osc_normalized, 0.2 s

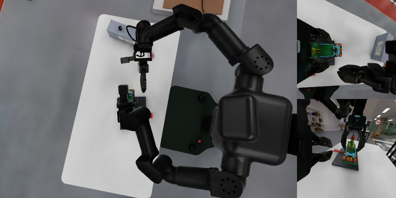R 426 -99 141, -20 86 -48, 28 -42 -86, 15. L 507 -38 125, 9 -40 -91, -97 -23 1, 57. Camera 368 57 1193, 2 -11 -99, -98 -22 1

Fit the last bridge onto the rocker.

[0.000, 0.000, 0.000, 0.000, 0.000, 0.000, 0.71, -0.009, 0.030, -0.003, 0.028, 0.011, 0.011, 0.66]
